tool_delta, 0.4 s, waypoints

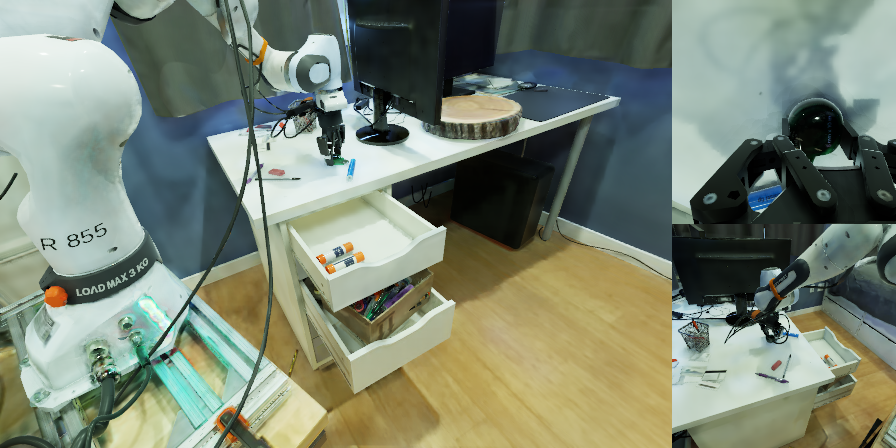R -43 421 975, 1 100 -2, 46 2 89, 50. Camera 432, -5 57 82, 100 9 0

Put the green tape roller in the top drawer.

R501502482498502499459
